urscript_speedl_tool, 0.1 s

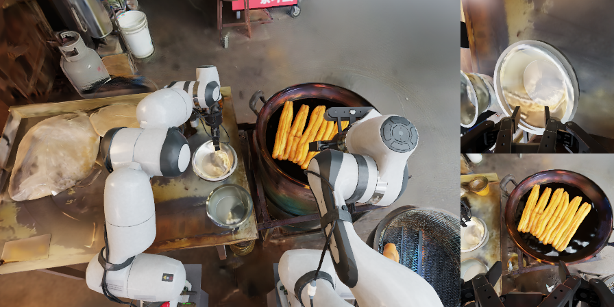R 287 714 445, -2 88 48, 100 2 0, 90. L -83 1012 652, 7 91 -42, -6 42 90, 42. Camera 1162, -2 86 52, 100 2 0

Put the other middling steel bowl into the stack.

speedl(in_tool([0.000, 0.000, 0.000, 0.00, 0.00, 0.00]), a=5) # right
rq_move(0) # right
speedl(in_tool([-0.022, -0.126, 0.066, 0.01, -0.05, 0.05]), a=5) # left
rq_move(135) # left
